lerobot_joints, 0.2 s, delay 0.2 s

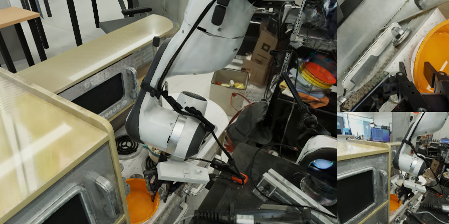R joints -14 45 12 -127 65 167 -25, 473 9 61, 7 36 -93, 68 66 31, 34. Camera 186 362 740, 46 -64 -61, -81 -58 0
{"j1.pos": -13.8, "j2.pos": 45.3, "j3.pos": 12.1, "j4.pos": -126.9, "j5.pos": 65.1, "j6.pos": 167.2, "j7.pos": -25.4, "grip.pos": 38}

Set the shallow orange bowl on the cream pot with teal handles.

{"j1.pos": -14.0, "j2.pos": 48.4, "j3.pos": 12.7, "j4.pos": -124.3, "j5.pos": 65.7, "j6.pos": 168.5, "j7.pos": -26.3, "grip.pos": 30}
